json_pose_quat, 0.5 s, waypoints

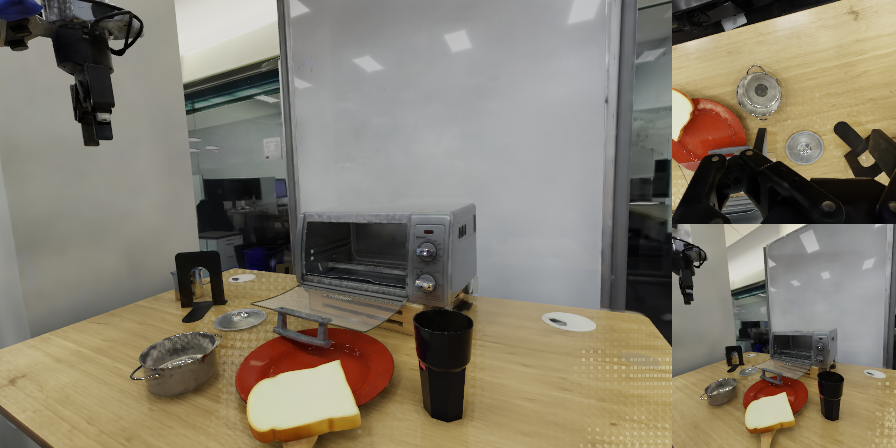R 405 128 404, 0 0 -100, 29 96 1, 88. Camera 80 -468 326, 88 45 -14, 45 -89 -6
{"arm": {"position": [0.405, 0.128, 0.404], "rotation": [0.002, 0.148, 0.989, 0.002], "gripper": 0.088}}

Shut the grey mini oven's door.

{"arm": {"position": [0.455, 0.084, 0.356], "rotation": [0.088, 0.134, 0.987, -0.014]}}
